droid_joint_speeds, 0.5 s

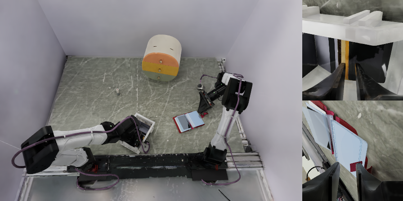R joints -17 135 95 -88 -39 -51, 292 -309 34, -27 74 -61, 21 -58 -79, 24. L joints -60 70 31 -19 8 61, 137 70 43, 13 -53 -84, -81 43 -40, 12. Camera -175 35 938, 51 -5 -86, -3 -100 4

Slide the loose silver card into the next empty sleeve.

[0.00, 0.00, 0.00, 0.00, 0.00, 0.00, 0.73, 0.11, 0.27, 0.22, -0.09, 0.10, 0.07, 0.86]
